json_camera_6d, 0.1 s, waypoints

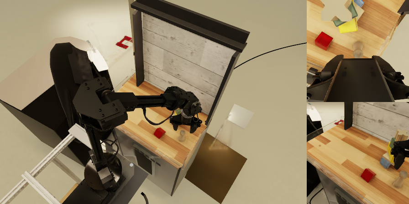R 102 87 703, 0 57 82, 99 13 -10, 43. Camera 717, -1 -57 -82
{"arm": {"position": [0.102, 0.087, 0.703], "rotation": [0.162, -0.808, 0.567, 0.987, 0.131, -0.096], "gripper": 0.043}}

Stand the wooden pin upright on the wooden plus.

{"arm": {"position": [0.102, 0.091, 0.708], "rotation": [0.165, -0.804, 0.571, 0.986, 0.133, -0.098], "gripper": 0.043}}
